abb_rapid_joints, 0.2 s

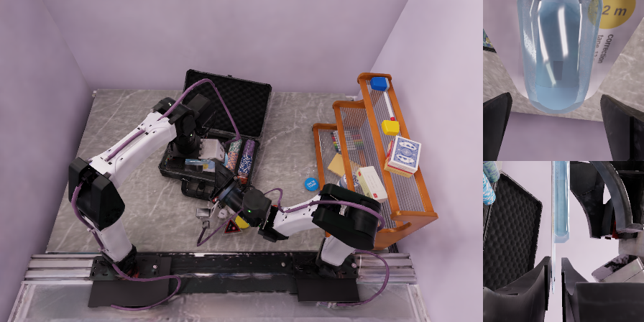R joints 65 93 27 66 19 -102, 250 33 196, 69 73 0, -15 15 98, 8. L joints -37 100 97 -79 -6 58, 292 151 188, 16 0 -99, -99 7 -16, 86. Camera -187 -1 951, 52 -4 -85, -1 -100 4
T_ROB_R: MoveAbsJ [65.3,93.4,26.9,66.0,18.5,-102.0], vmax, fine, tool0;
T_ROB_R: g_MoveTo 8.5;
T_ROB_L: MoveAbsJ [-36.8,100.5,96.6,-79.3,-6.1,58.2], vmax, fine, tool0;
T_ROB_L: g_MoveTo 85.7;

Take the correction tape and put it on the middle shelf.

T_ROB_R: MoveAbsJ [65.2,92.8,26.4,66.2,18.4,-102.0], vmax, fine, tool0;
T_ROB_R: g_MoveTo 0.0;
T_ROB_L: MoveAbsJ [-36.3,100.2,96.2,-79.4,-6.0,58.5], vmax, fine, tool0;
T_ROB_L: g_MoveTo 86.0;
